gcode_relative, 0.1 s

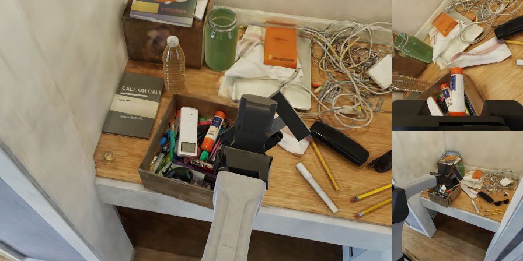R 574 24 163, 76 -1 -64, -43 -75 -51, 23. Camera 165 6 816, 52 13 -84, 25 -97 0

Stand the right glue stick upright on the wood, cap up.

G91 G1 X0.0 Y-6.1 Z-0.5 A4.4 B2.3 C-3.0 S0.0
